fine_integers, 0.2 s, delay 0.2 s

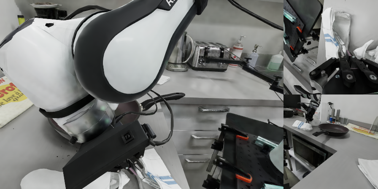R 392 273 54, -39 -36 -85, 62 58 -53, 9. Camera 280 534 389, 36 -82 -45, -90 -44 8
39152,27301,5385,-11183,-25908,7405,943

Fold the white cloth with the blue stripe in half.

39128,27283,5564,-11193,-25911,7391,0
